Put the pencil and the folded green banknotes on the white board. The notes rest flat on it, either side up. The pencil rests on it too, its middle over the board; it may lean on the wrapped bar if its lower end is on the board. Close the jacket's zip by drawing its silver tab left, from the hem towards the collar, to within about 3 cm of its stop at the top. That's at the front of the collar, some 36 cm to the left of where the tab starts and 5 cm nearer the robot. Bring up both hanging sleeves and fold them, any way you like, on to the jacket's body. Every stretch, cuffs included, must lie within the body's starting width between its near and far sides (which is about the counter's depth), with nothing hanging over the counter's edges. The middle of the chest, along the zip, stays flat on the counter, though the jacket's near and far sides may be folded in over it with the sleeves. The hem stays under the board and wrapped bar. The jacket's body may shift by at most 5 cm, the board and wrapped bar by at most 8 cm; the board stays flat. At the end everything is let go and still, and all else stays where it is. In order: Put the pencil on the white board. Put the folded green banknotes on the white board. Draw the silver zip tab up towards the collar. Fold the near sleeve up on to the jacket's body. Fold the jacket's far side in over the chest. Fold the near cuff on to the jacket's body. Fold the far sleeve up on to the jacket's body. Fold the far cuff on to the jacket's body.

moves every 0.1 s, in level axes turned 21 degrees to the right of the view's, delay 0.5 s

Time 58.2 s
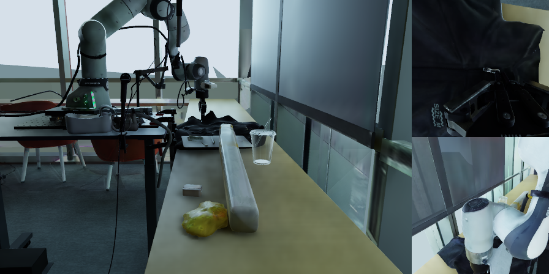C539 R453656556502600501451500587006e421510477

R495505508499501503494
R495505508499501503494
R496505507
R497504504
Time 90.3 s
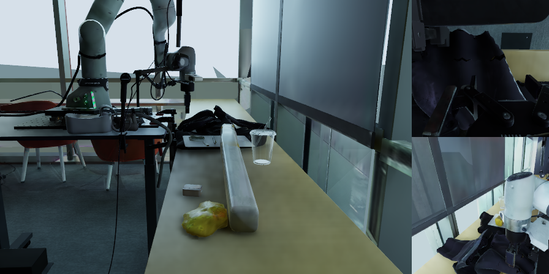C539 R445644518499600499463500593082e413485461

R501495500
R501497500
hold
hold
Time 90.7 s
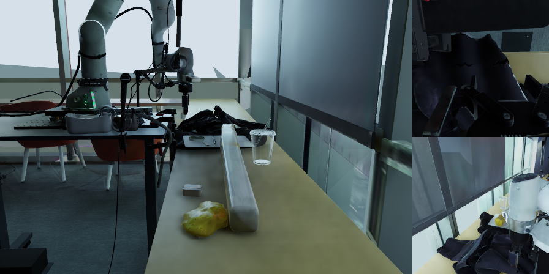C539 R443645515500600500465500594082e413485461

R500502499
R500502500
R500502500
hold
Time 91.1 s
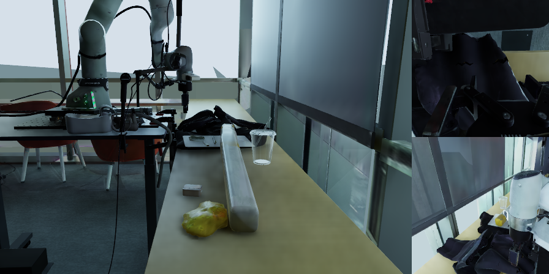C539 R444643515501600500466500594082e411483461

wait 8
R499510490500497500473
R497518478500494500473
R496525470500493500475
R494526469501492500486
R494520478502494500495
R495517489502496500500
R497516497503497500500
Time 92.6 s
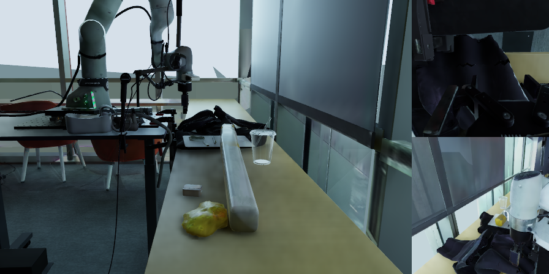C539 R443644512500600499464501593069e412484461

R498511501503498500500
R499512502503498500500
R501513503
R502513503
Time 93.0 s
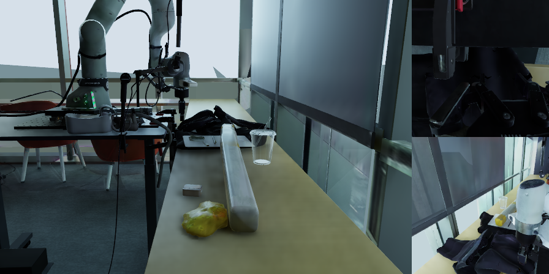C539 R442652504500600497459502591055e415487463

R502510504
R502510504
R501510504
R502511504
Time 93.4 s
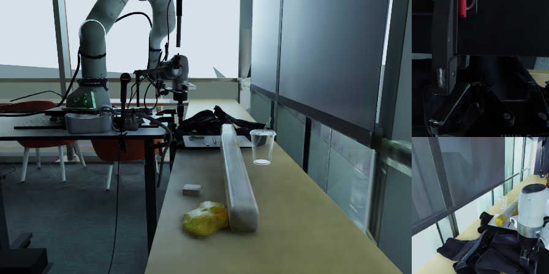C539 R441655503499600498458502591055e416490464

R501512504
R502511504
R502509504
R503508504
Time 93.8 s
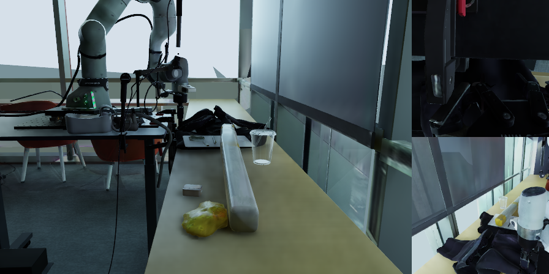C539 R441658503499600498458501591055e417492466

R503507504
R503506504
R503506504
R503506504
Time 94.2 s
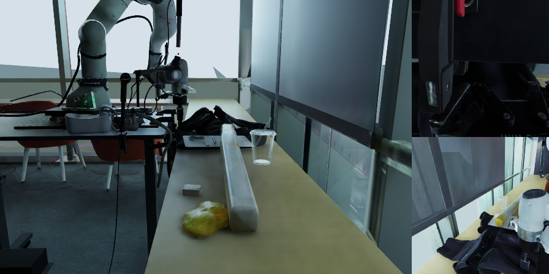C539 R440659503499600498457501590055e417493467

R503506504
R503505504
R503505504
R503505504501500499460
R503505504501500499460
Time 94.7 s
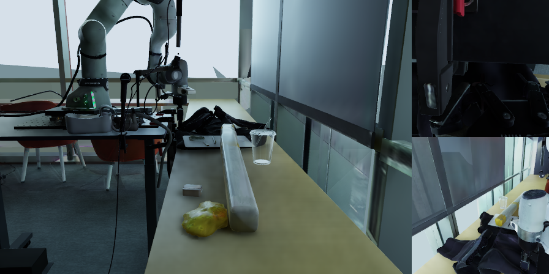C539 R440660503499600498457501590055e417493467

R503505503501500499460
R505506499500501500460
R506506496500502500468
R507507493499502500478
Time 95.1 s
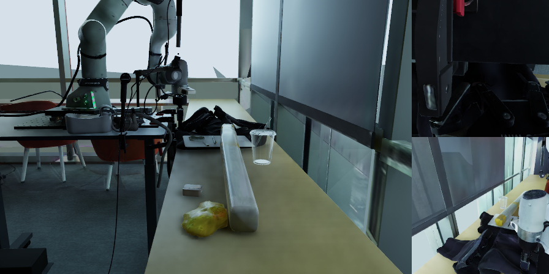C539 R440660503499600499457501590053e417494468

R508507493499503500487
R505506496
R505503499
R505503499
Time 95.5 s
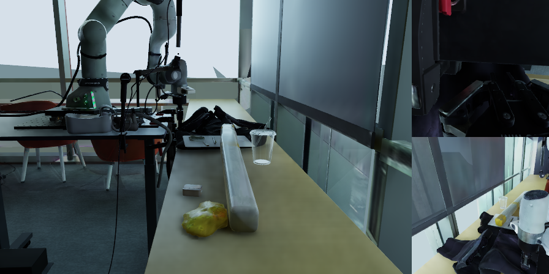C539 R439659505500600500455500589017e417494468

R505502499
R505502499
R505502499
R505502499
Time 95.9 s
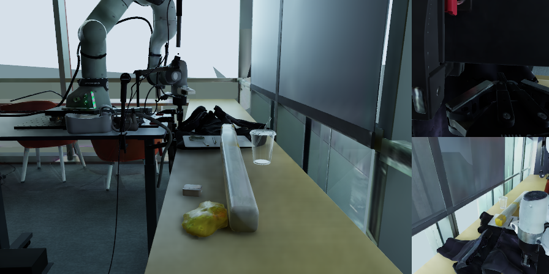C539 R440661504500600499456500590000e417494469

R505502499
R505502499
R505502499
R505502499
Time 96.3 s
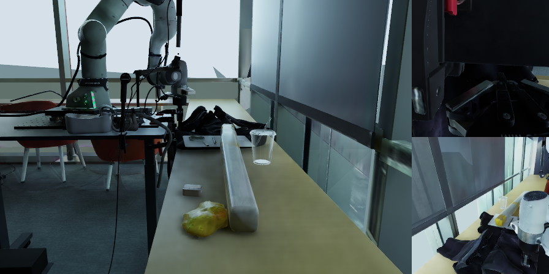C539 R440661504500600499456500590000e417494469

R505502499
R505502499
R505502499
R505502499
R505502499
R504483504500502500530
R502465509500502500530
R505453524500504500527
R510444536500506499518
R514445542501508499508
R512451544501508499500
R509459540500507500500
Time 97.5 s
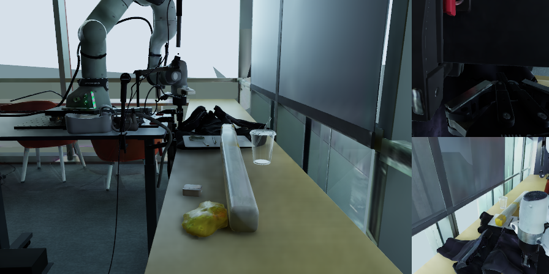C539 R439660505499600499456500590007e417494468

R513469534500506501500
R520476530499505501500
R525484524500503501500
R527491520
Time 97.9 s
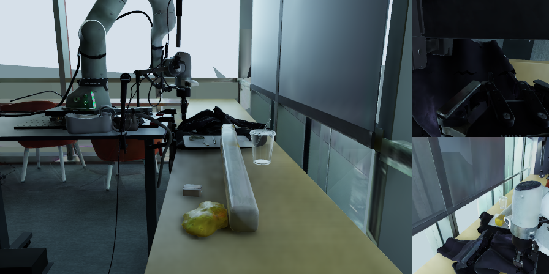C539 R442649515500600500460500592030e414488465

R525500516
R522506514
R520510513
R517510513
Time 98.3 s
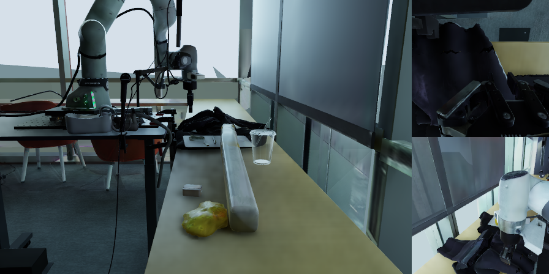C539 R448641526501600500464501593030e412486464

R511507511
R510505510
R508503508
R508502507
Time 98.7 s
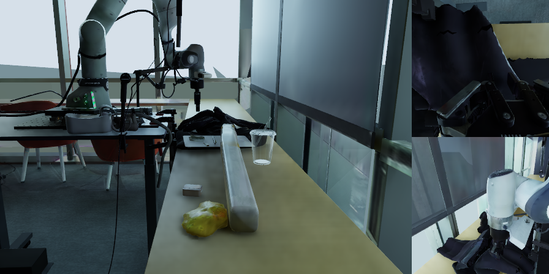C539 R457641529502600500466501594030e415489465

R506500506
R505500506
R505500506
R506500506
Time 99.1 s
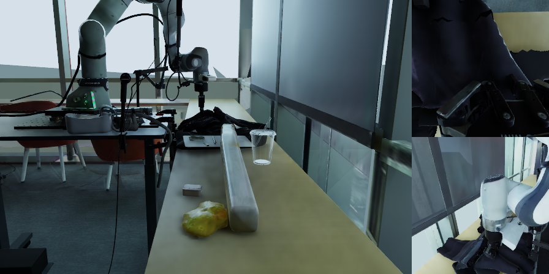C539 R461644531502600500466501594030e418493466

R506501506
R505501505
R503501504
R503501504
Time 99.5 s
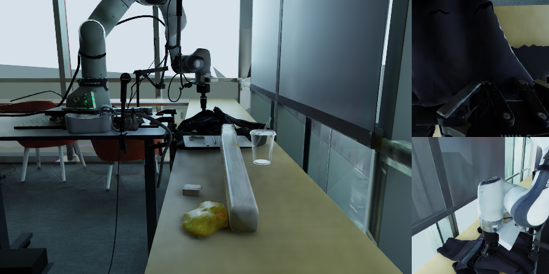C539 R464646533502600500466501594030e420495467

R502501504
R502501504
R502501504
R502501503
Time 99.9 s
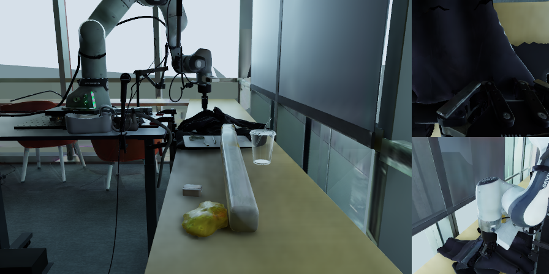C539 R465646533501600499465501594030e420496467

R502501503
R505503505
R508505506
R512505507
R514505508
R515505508
R515505508
R516506508
R516506507
